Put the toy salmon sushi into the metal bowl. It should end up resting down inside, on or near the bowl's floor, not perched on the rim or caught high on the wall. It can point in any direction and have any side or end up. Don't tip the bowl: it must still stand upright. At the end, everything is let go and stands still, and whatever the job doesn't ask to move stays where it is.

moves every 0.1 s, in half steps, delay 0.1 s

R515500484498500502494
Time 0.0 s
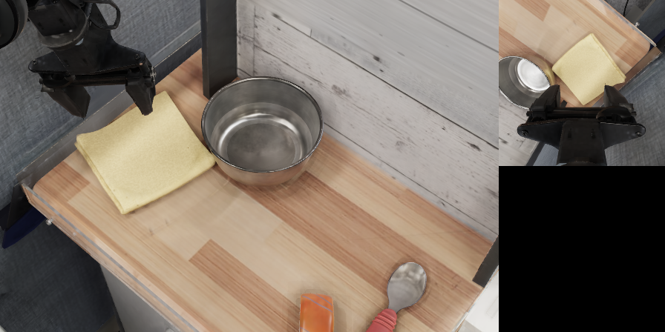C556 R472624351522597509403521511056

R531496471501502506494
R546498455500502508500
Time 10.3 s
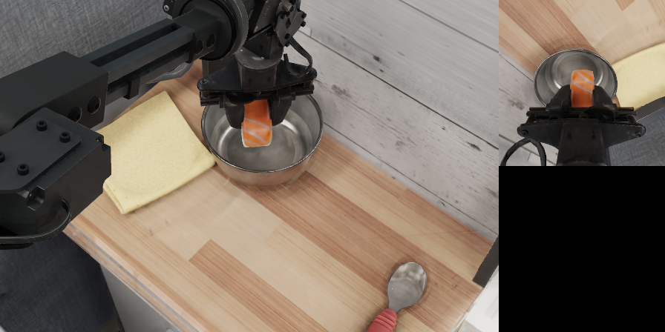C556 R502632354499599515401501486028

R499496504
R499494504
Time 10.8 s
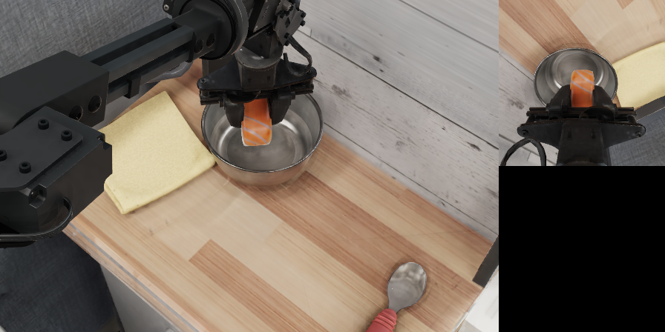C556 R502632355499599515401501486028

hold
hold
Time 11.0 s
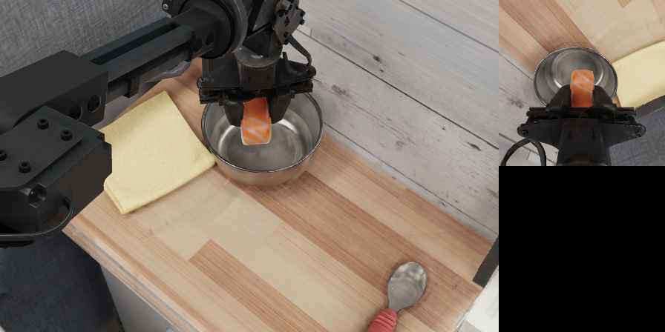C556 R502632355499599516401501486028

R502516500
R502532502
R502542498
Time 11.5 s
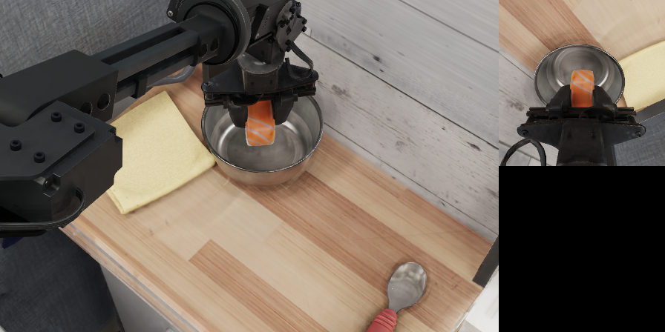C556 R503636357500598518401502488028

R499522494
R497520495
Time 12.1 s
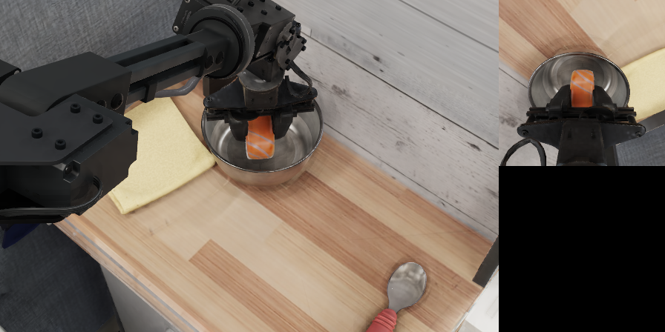C556 R503641357500598518401502490028

R499518494
R499514494
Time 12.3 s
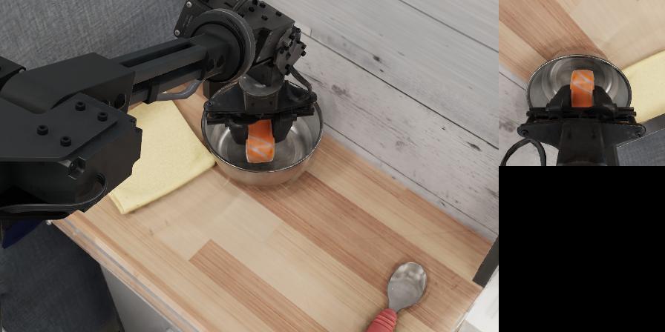C556 R503642357500598518401502490028

R499508494
R499506494
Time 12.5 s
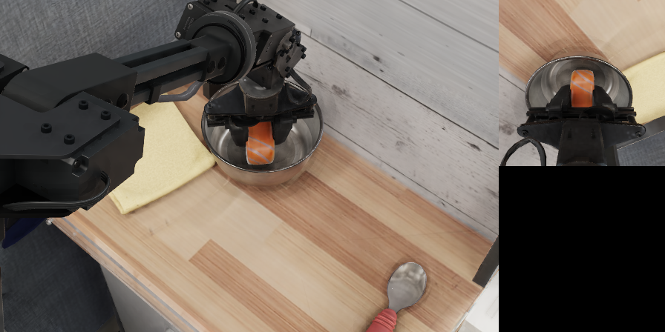C556 R503643357500598518401502490028

R499506494
R499506494
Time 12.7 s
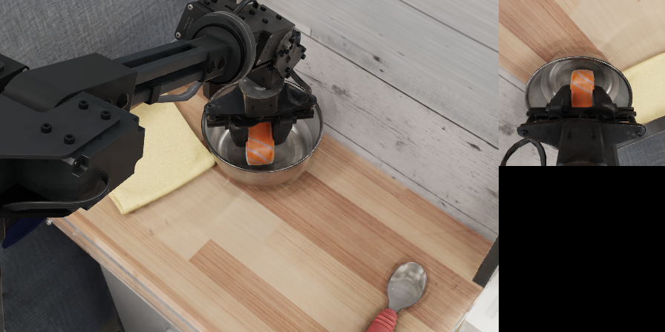C556 R503643357500598518401502489028

R499504496
hold
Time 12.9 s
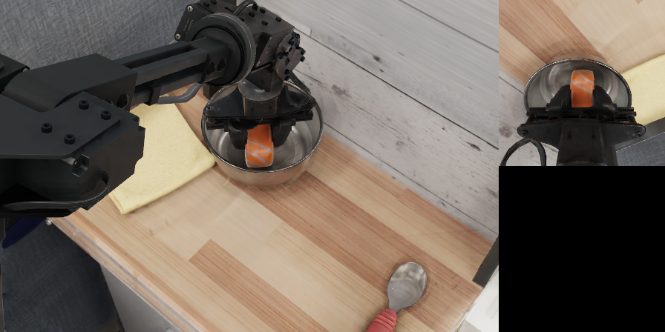C556 R503643356500599517401502489028

hold
R502500500500500500519
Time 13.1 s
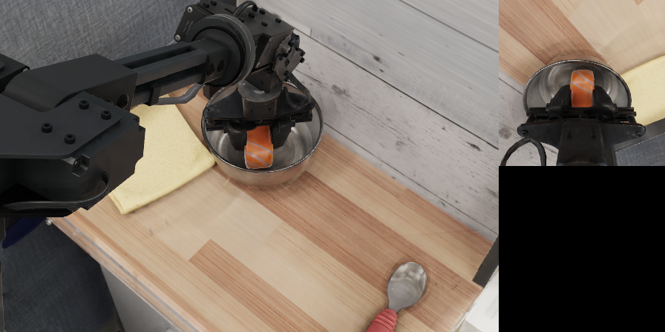C556 R503643356499599517401501489028

R500500500502500500519
R500502500500502500517
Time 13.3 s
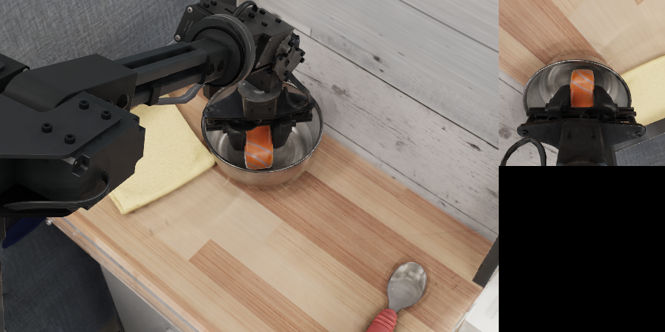C556 R503643356499598517401502488036

hold
hold
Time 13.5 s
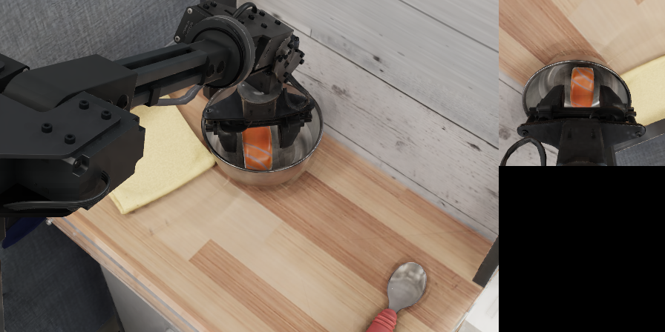C556 R503644356499598518401502488046

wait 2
R500470498
R497442495
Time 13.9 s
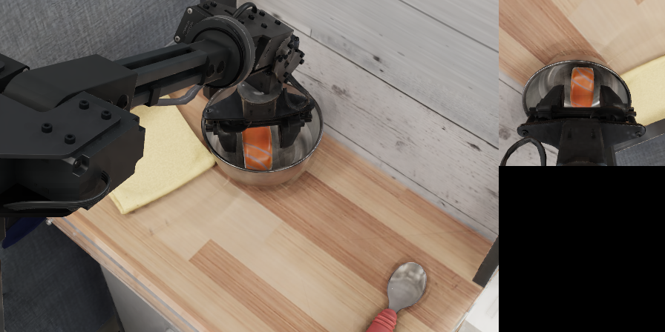C556 R503644356499599517401501488046

R486412485500498500510
R481382478503500497510
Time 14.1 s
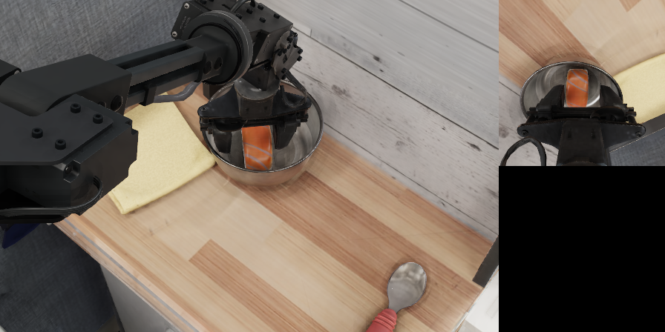C556 R501640354497599514401498487048

R489418486505502497506
R495464497505500497500
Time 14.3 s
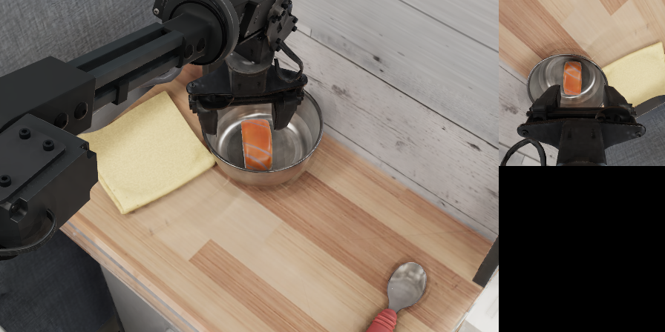C556 R500629352497599516401499488055

R498492500
hold
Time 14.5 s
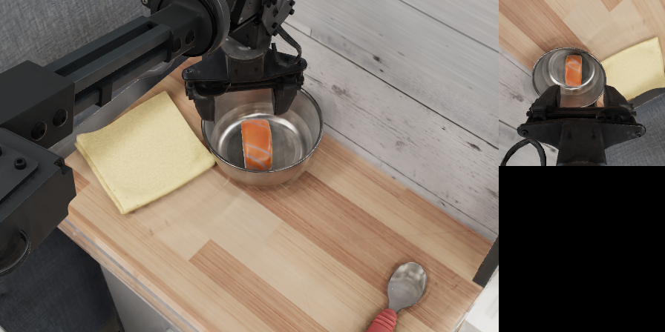C556 R500626352498598518401500488056

hold
hold
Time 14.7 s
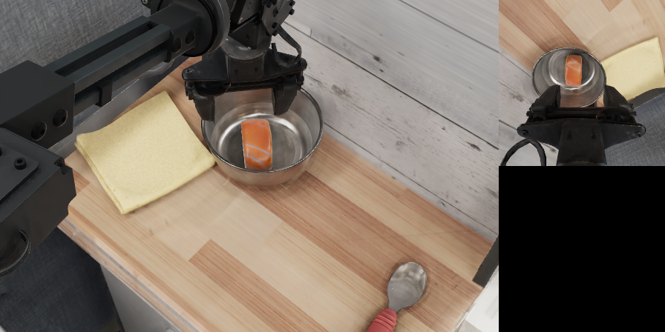C556 R500626352498598518401500488056

hold
hold
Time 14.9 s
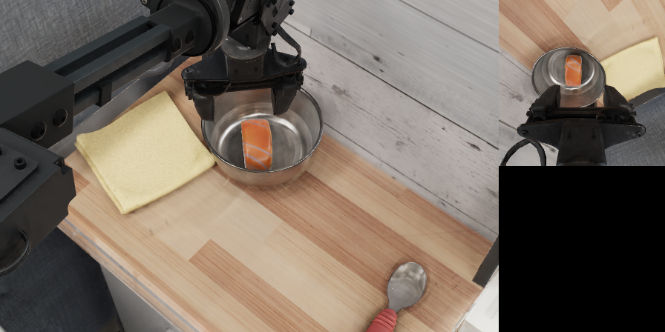C556 R500626352498598518401500488056

hold
hold
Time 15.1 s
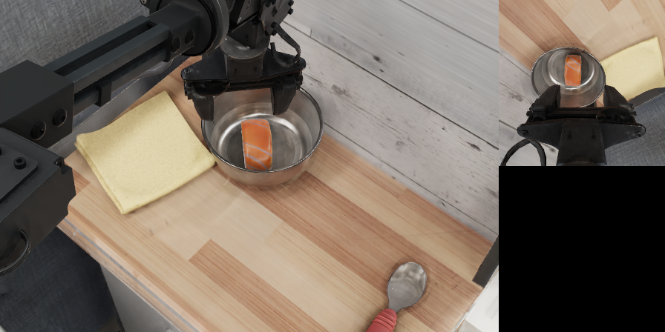C556 R500626352498598518401500488056

hold
hold
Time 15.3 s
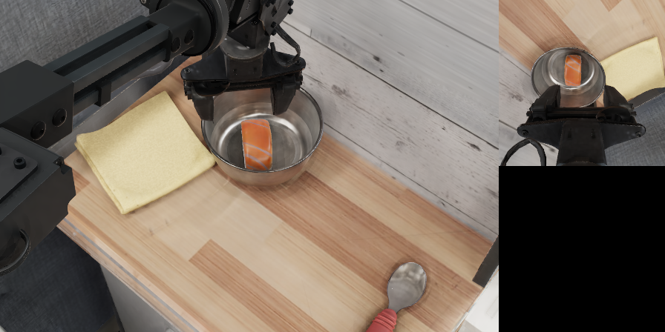C556 R500626352498598518401501488056

hold
hold
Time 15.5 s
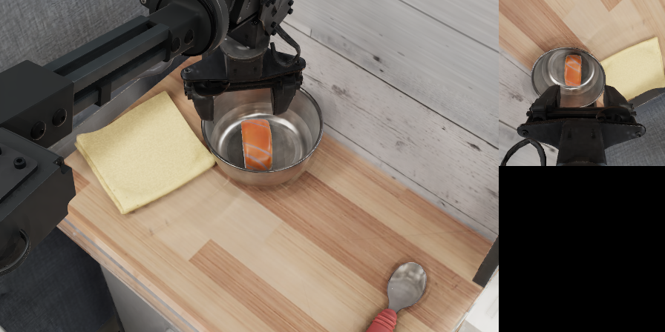C556 R500626352498598518401501488056

hold
hold
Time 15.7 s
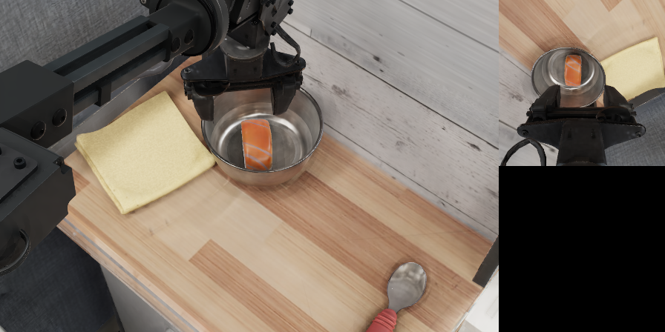C556 R500626352498598518401501488056

done
